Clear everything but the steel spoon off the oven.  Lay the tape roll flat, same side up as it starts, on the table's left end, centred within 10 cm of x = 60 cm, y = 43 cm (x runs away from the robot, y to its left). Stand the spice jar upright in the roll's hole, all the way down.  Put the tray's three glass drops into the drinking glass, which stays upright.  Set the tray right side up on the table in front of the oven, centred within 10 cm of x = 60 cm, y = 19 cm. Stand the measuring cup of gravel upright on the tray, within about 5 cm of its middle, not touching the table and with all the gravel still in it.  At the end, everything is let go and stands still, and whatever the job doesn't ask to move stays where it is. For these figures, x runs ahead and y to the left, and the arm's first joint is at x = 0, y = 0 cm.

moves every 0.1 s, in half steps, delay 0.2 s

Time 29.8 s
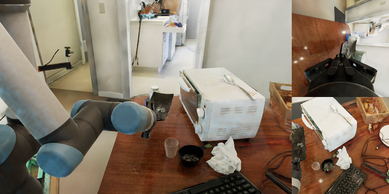C527 R503610408521555581515417553006

R497590508
R496568505
R498550503
R496536502
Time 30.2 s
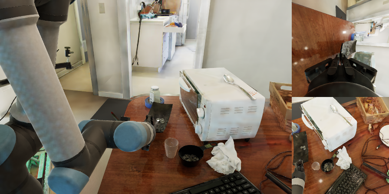C527 R503624410521555581515417553006

R497526500
R497520500
R497516500
R500512500
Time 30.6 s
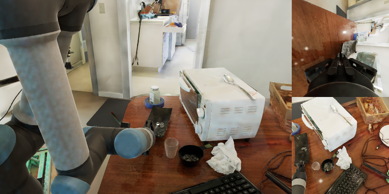C527 R503629410521555581515417553006

R500508500
R500504500
hold
hold
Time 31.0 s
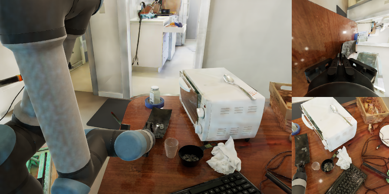C527 R502631410521555581515417553006

hold
R500500500500500500514
R500500500500500500507
R497490488500500500512
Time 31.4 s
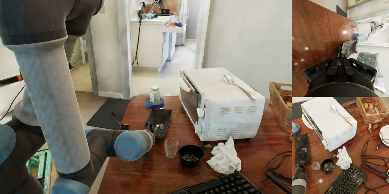C527 R502631410521555581515417553006

R492482474500500500512
R489472461500500500509
R488464453
R491444463484500505500
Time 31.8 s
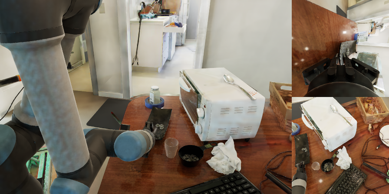C527 R502630409521555581515417553016

R492426474465500509500
R510422510438500515510
R525420542416500521510
R548438585400500524510
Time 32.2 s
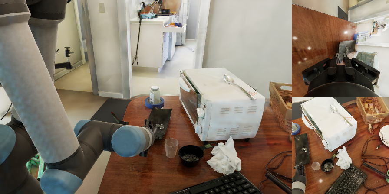C527 R501624405519560578516420558018

R567454615392502525510
R573468628394502522505
R572478629401502520500
R560484612418500515500
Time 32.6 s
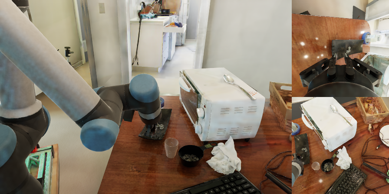C527 R506618412510586549523450583028

R547490592433500511500
R536492568450500509500
R526496551464500507500
R520498536474500505500
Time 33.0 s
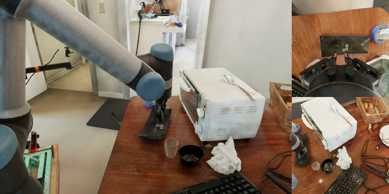C527 R514616426503599515526484595028

R515498527479500504500
R509498517488500503500
R506498512490500503500
R502500507
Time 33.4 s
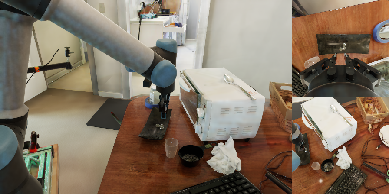C527 R517616431501600503526497597028

hold
hold
hold
hold
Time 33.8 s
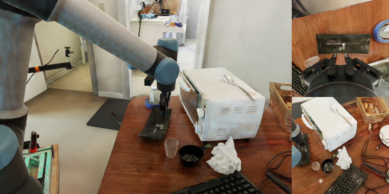C527 R517616432500600500526500597028

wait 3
R490518510501504498500
R478536518500506497500
R466560531500512497500
R454580540498514496500
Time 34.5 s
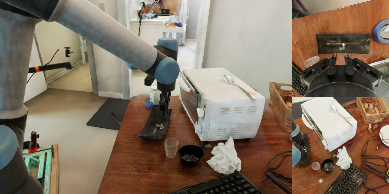C527 R517616433500600499526501596028

R456584537498514496500
R461584531500512497500
R471570521500508497500
R481558511
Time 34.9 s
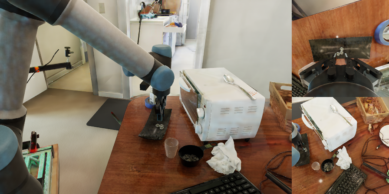C527 R513624437501600499531501595028

R488544506
R493534502
R496526499
R498522499
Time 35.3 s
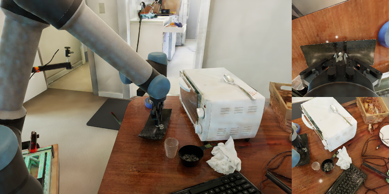C527 R510632439502600499534501594028

R497516498
R497510498
R497506498
R497504498
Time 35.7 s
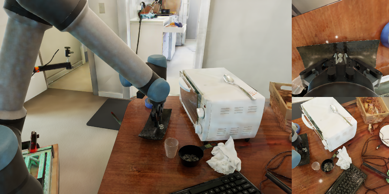C527 R510634439502600499534501594028

R498504499
hold
hold
hold
hold
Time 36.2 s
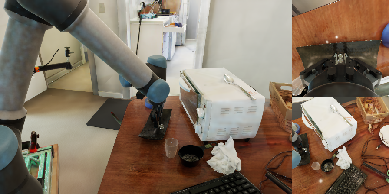C527 R510635439502600499534501594028

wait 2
R500498500500500500472
R500498500500500500472
R500498500500500500472
hold
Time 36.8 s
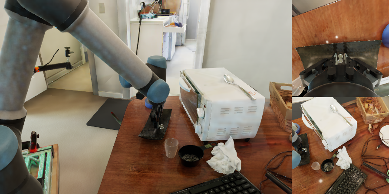C527 R510635439502600498534501594028

R500498500500500500481
R498496499500500500484
R500496500500500500484
R500496500500500500484
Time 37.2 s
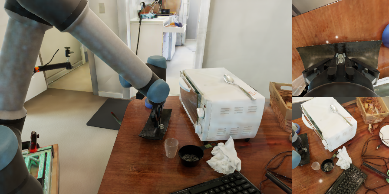C527 R510635439502600498534501594016

R500496500
R500496500
R500496500
R502496501
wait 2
R502476497500508500490
R503456492500516500490
R509426466502536501490
R515404441502552501490
R524408397503564500490
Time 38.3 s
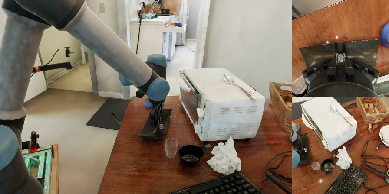C527 R509632438502600498536501593016

R534420362503572500490
R539438333503576500490
R541452317503578502490
R540466321503574502490
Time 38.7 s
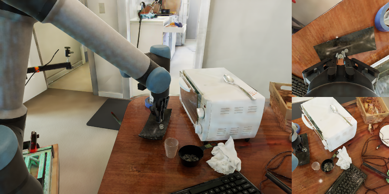C527 R512621428502600499557500582016

R535478330503568502490
R529492361502552501490
R521504388502536501490
R515512418500522500490
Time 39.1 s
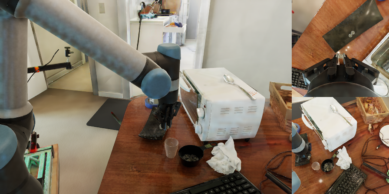C527 R517616407501600500579499561016

R511516443500512500490
R508516461500506500490
R505516471
R502514481
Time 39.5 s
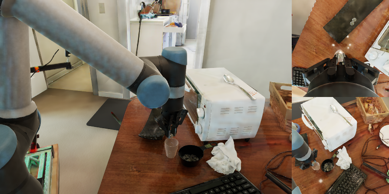C527 R520617396501600500586499551016

R500512487
R501510493
R499508494
R500508497
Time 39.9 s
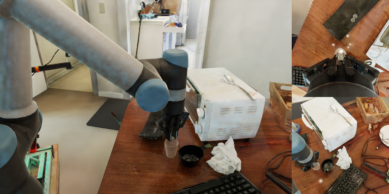C527 R520617394501600500586499550016

R500506497
R498506499
hold
hold
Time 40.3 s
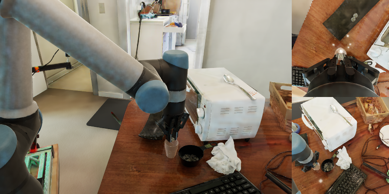C527 R520618393501600500586499550016

hold
hold
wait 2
R500498500500500500514
R500498500500500500511
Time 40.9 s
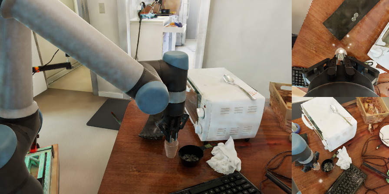C527 R520619393501600500587500550016

R497484518500510497511
R495470536498520493511
R487476579495538486511
R482484615493552479500
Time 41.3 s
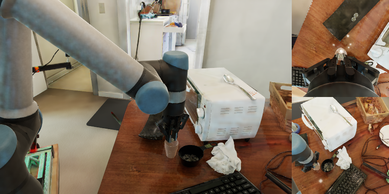C527 R520618394501600500587499549023

R477500644492562474500
R474514662492568474500
R476518648494562475500
R478520632494554478500
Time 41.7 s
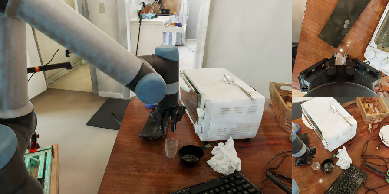C527 R518617405507600496595494532027

R484516602496540482500
R488512577497530488500
R492508557497522490500
R495506542498516493500
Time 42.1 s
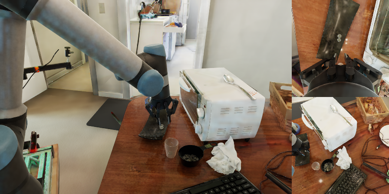C527 R515619421515599491599486509027

R498504529499510494500
R498502519500506497500
R500500513
R501500508
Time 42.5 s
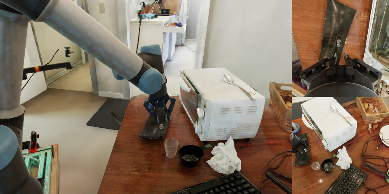C527 R514620426517598489599483502027

R501500506
R502500504
hold
hold
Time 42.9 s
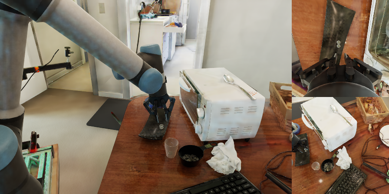C527 R514620427517598489599483501027

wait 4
R497512518503500500500
R494526534506500499500
R493542555508500499500
R492554569511500499500
R495558562508500499500
R498558549508500499500
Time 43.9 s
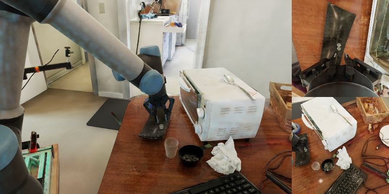C527 R514623431517598490598483501027

R501550531
R502542517
R503532510
R502526504
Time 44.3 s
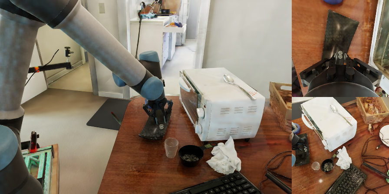C527 R514630437518598494598482500027

R502520501
R500518500
R498514499
R498510499
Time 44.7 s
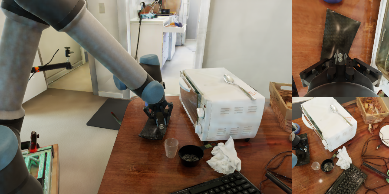C527 R514633438518598494598482500027

R498506499
R498504499
R497504498499500502472
R497502498499500502472
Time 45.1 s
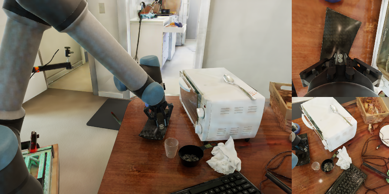C527 R514634438518598495598482500027

R497502498499500502472
hold
R498502499500500500481
R500500500500500500484
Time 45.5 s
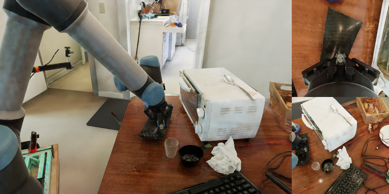C527 R514634438518598494598482500018

R500500500500500500484
R500500500500500500484
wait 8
R496476495500496503490
R492450491501490506490
R496420454501480511490
R502396418503470515490
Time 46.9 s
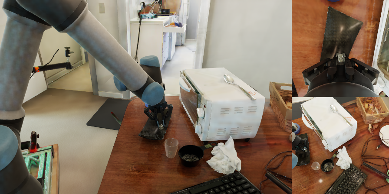C527 R514633438517598494598483501016

R516402371504464518490
R526416333504458521490
R533436310504458521490
R536450303504458521490
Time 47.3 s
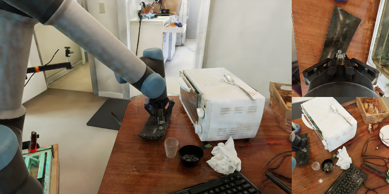C527 R514624429512599496599489511016

R532470325504466518490
R528486350503474515490
R520498389503484510490
R514506420502490504490
